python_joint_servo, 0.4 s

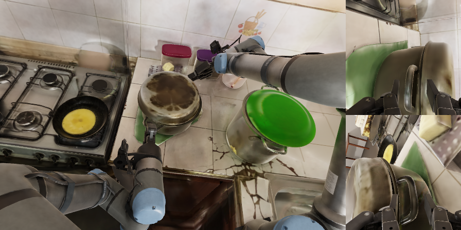R joints -94 -128 -88 -62 150 -29, 661 -332 119, -2 86 -50, 33 -47 -82, 38. L joints -139 -129 -121 43 124 -99, 437 -93 123, 91 -19 -37, 33 -20 92, 37. Camera 80 3 751, 52 -26 -81, -27 -95 13
right.servo_j([-1.642, -2.235, -1.540, -1.084, 2.613, -0.514])
right.gripper.move(0.038)
left.servo_j([-2.423, -2.247, -2.106, 0.747, 2.167, -1.727])
left.gripper.move(0.037)

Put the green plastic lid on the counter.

right.servo_j([-1.678, -2.220, -1.498, -1.198, 2.605, -0.584])
left.servo_j([-2.460, -2.200, -2.156, 0.736, 2.200, -1.748])
left.gripper.move(0.038)
